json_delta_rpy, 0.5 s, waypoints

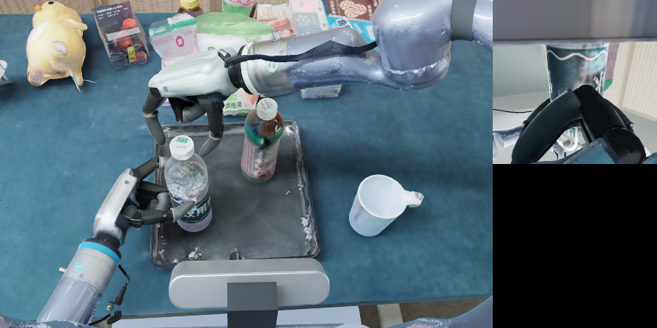R 295 73 231, -60 22 -77, 34 94 0, 49, tips -28 89 117, -52 133 133, -39 71 72, -53 67 67, -67 70 56. L 290 79 121, 26 -96 14, 97 26 -1, 54, tips 16 88 123, 36 135 146, 40 64 97, 48 68 75, 62 72 65. Camera -28 18 715, 52 -5 -85, -3 -100 4

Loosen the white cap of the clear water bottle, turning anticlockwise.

{"right": {"position": {"x": -0.1, "y": -0.5, "z": -4.0}, "rotation": {"roll": 0.3, "pitch": 0.1, "yaw": -0.4}, "grip": 0.00, "thumb": {"thumb_x": 3.7, "thumb_y": 5.5, "thumb_z": -6.3}, "index": {"index_x": 1.7, "index_y": -8.9, "index_z": -0.8}}, "left": {"position": {"x": 0.3, "y": 0.5, "z": 0.0}, "rotation": {"roll": -0.2, "pitch": 0.1, "yaw": 0.4}, "grip": 0.10, "thumb": {"thumb_x": 0.2, "thumb_y": -0.5, "thumb_z": 0.5}, "index": {"index_x": 0.0, "index_y": 0.1, "index_z": 0.0}}}
